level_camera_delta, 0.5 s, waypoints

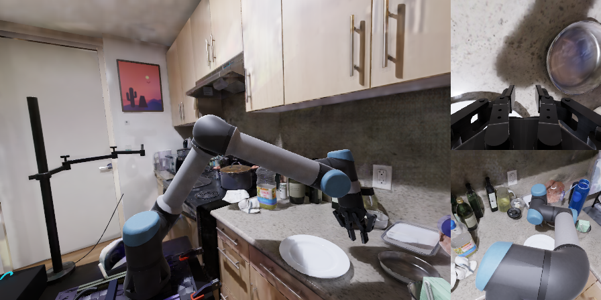R 439 392 595, 11 98 -18, 49 -21 -84, 28. Camera 468, -1 10 99, 100 6 0

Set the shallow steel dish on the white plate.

R560509477499500500501
